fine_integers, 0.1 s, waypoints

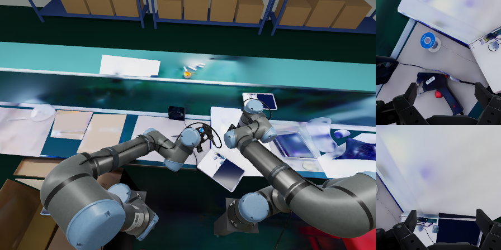R 374 -282 150, 1 0 -100, -48 -88 0, 88. L 338 -36 180, 47 -11 -88, -79 -51 -36, 87. Camera -186 -10 1079, 57 2 -82, 7 -100 2
37448,-28216,14961,-30442,7760,-157,8760,33803,-3637,18019,-25062,14778,-7155,8677

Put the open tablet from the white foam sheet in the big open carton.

39399,-28386,15691,-30697,6815,-177,8760,33795,-3632,18016,-25179,14631,-7116,8739
